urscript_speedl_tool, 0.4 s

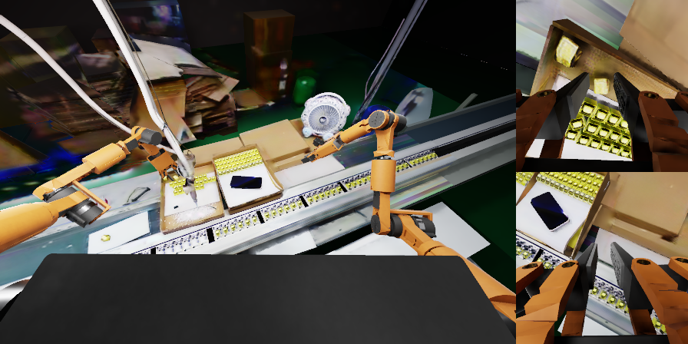R 219 582 529, -38 87 32, 65 0 76, 18. L -449 770 567, 4 100 9, 68 -9 73, 34. Base. Camera 921, 0 79 61, 100 -1 0

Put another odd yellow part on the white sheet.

speedl(in_tool([0.000, 0.000, 0.000, 0.00, 0.00, 0.00]), a=5) # right
rq_move(190) # right
speedl(in_tool([0.000, 0.000, 0.001, 0.00, 0.00, 0.00]), a=5) # left
rq_move(156) # left
set_base([0.000, 0.000, 0.000])
